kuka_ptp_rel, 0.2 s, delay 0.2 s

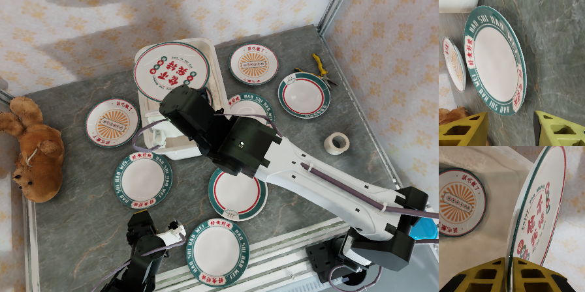R joints 43 112 109 -35 28 -69, 450 7 272, 82 13 -56, 56 6 83, 4. L joints -39 56 20 -13 -29 60, 238 197 78, 74 -2 -67, -67 -2 -74, 35. Camera 177 13 753, 29 -9 -95, -29 -96 0

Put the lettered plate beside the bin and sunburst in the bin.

R: PTP_REL {A1 -0.03, A2 0.03, A3 0.05, A4 0.00, A5 0.19, A6 0.17}
R: GRIP(0.0)
L: PTP_REL {A1 0.31, A2 -0.27, A3 0.01, A4 -0.22, A5 0.42, A6 0.03}
L: GRIP(36.1)
